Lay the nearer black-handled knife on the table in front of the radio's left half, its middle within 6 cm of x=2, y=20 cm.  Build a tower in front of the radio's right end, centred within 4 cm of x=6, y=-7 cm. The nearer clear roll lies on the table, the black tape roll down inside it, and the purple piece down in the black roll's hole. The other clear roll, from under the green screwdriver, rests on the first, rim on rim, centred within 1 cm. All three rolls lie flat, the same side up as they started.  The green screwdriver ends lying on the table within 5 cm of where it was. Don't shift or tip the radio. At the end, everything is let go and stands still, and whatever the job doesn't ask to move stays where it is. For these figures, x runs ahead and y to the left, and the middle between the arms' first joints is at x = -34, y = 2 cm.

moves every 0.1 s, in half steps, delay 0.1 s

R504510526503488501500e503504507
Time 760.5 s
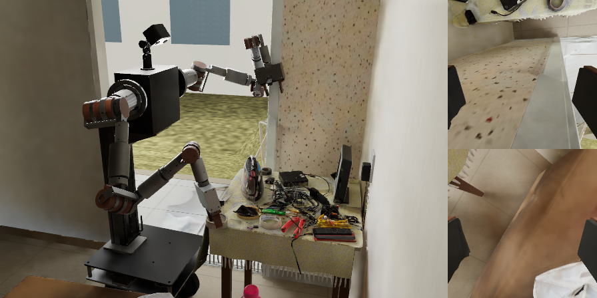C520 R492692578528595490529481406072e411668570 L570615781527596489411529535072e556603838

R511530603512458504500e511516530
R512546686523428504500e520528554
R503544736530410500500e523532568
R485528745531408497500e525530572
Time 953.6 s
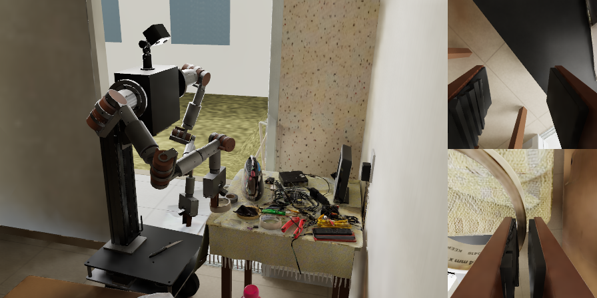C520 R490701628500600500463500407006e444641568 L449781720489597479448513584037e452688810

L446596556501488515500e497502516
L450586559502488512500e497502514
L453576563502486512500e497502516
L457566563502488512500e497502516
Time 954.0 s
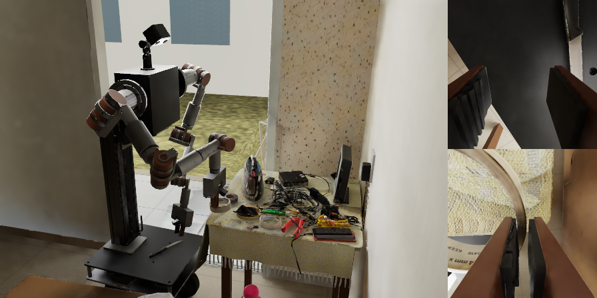C520 R490701628500600500463500407006e444641568 L437801732481595477438507578037e451689814

L464556558502488510500e497500514
L470544550501490508500e498500511
L476534543502492506500e499500509
L484524532502494506500e500500506
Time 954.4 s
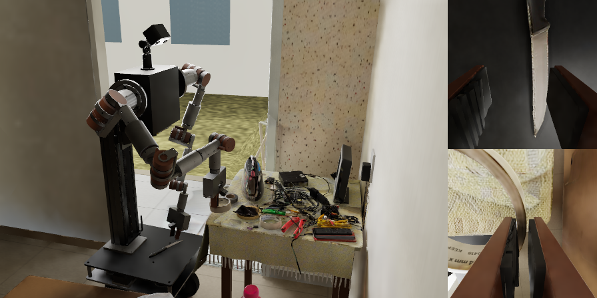C520 R490701628500600500463500407006e444641568 L430812743476594476431502573037e451689817

L490512519e500500504
L496504506e499500503
hold
hold
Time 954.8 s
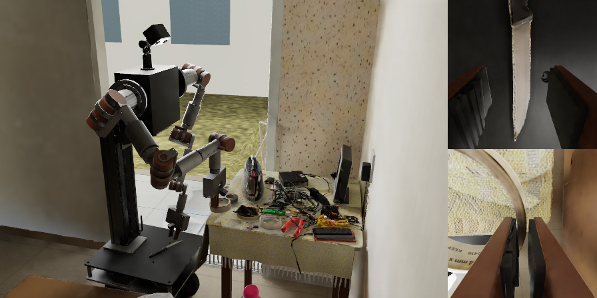C520 R490701628500600500463500407006e444641568 L428815747475594476430499571037e451689817

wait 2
L500506500500498500494
L500510500500498500494
L499510503
L500510500
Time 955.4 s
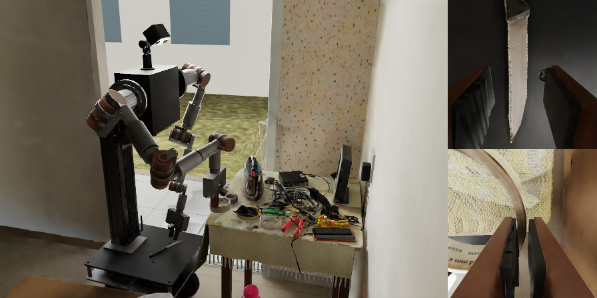C520 R490701628500600500463500407006e444641568 L428816748475594476430499571032e451689816

L500510500
L500508500
L500508500
L500506500
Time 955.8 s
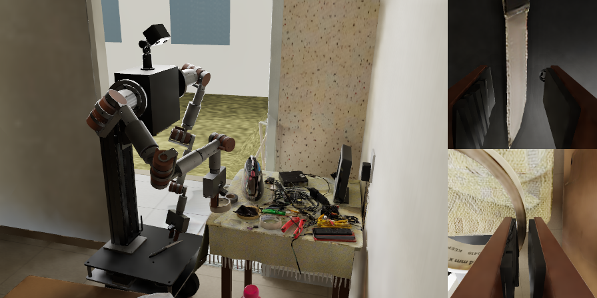C520 R490701628500600500463500407006e444641568 L428818748475594476430499571032e451689814

L500506500
L500506500
L500504500
L500504500
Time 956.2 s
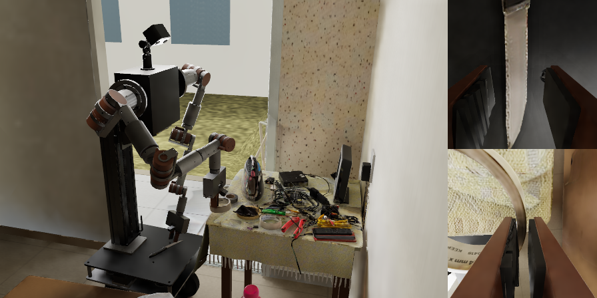C520 R490701628500600500463500407006e444641568 L428819748475594476430499571032e452689812

L500506500
hold
L500502500
L500504500
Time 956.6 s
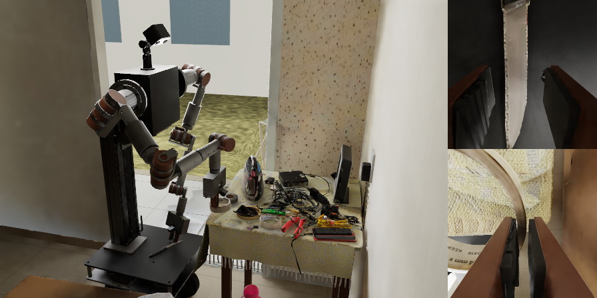C520 R490701628500600500463500407006e444641568 L428820748475594476430499571032e452688810

L500506500
L500504500
L500504500
L500504500
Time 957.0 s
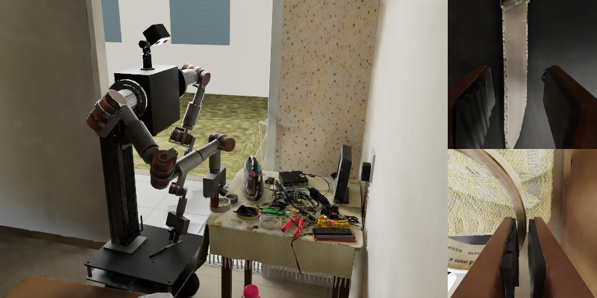C520 R490701628500600500463500407006e444641568 L428822748475594476430499571032e452688809

L500504500
hold
hold
hold
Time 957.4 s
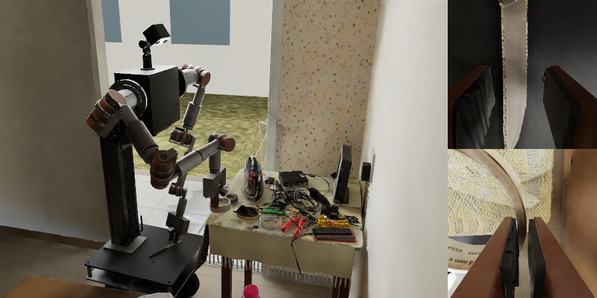C520 R490701628500600500463500407006e444641568 L428822748475594476430499571032e453688807

hold
hold
L500502500
L500504500
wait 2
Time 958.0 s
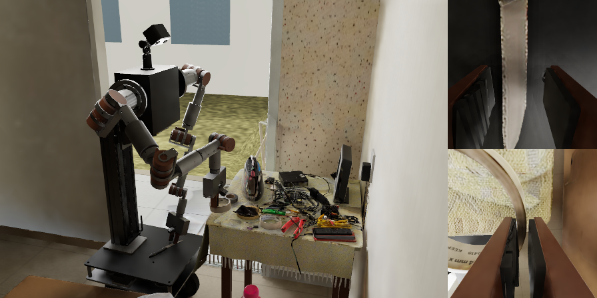C520 R490701628500600500463500407006e444641568 L428823748475594476430499571032e453688806

L499502498
hold
L500502500
L500504500
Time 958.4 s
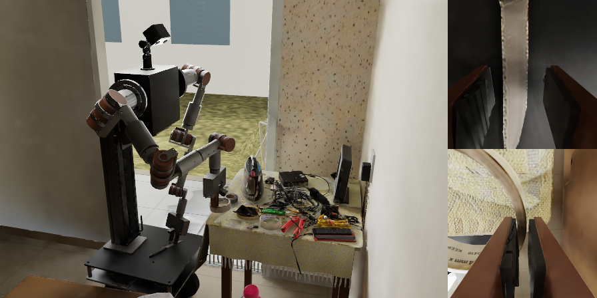C520 R490701628500600500463500407006e444641568 L428823748475594476430499571032e453688806

hold
L500502500
L500504500
hold
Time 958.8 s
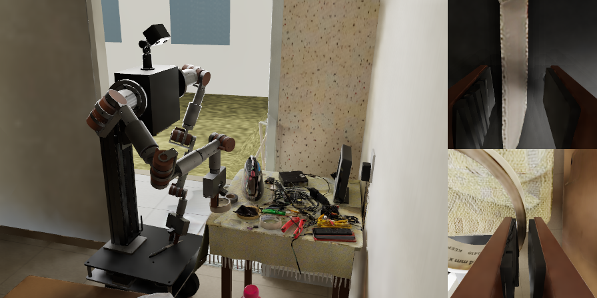C520 R490701628500600500463500407006e444641568 L428823748475594476430499571032e453687805

L499502498
hold
L500502500
L500504500
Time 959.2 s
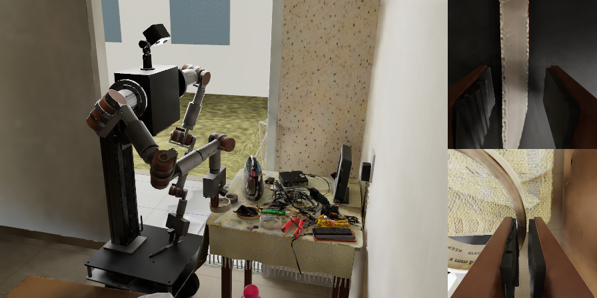C520 R490701628500600500463500407006e444641568 L428824748475594476430499571032e453687803

hold
hold
L498502501
L498504501
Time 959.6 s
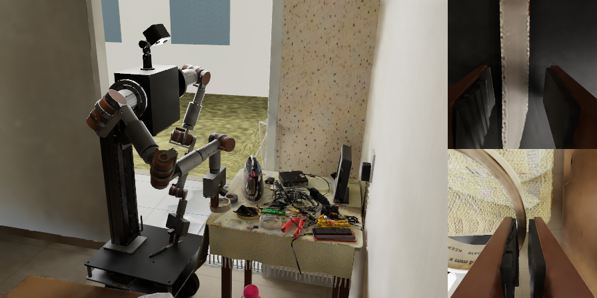C520 R490701628500600500463500407006e444641568 L428824748475594476430499571032e454687801

hold
L500502500
hold
L500500500500500500500
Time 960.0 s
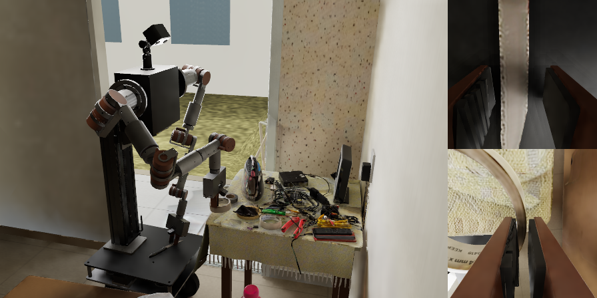C520 R490701628500600500463500407006e444641568 L428825748475594476429499571032e454686799

L500500500500500500500
hold
hold
hold
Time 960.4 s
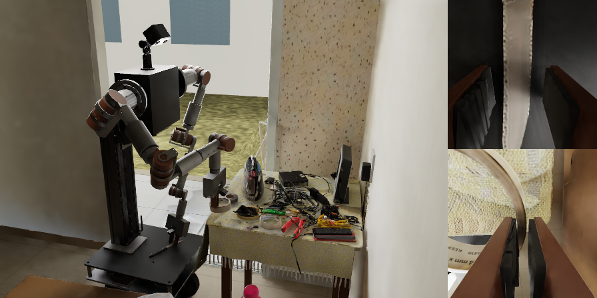C520 R490701628500600500463500407006e444641568 L428824747475594476428499570032e454686799

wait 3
L502500499
L501500497
L503502497
L500500500
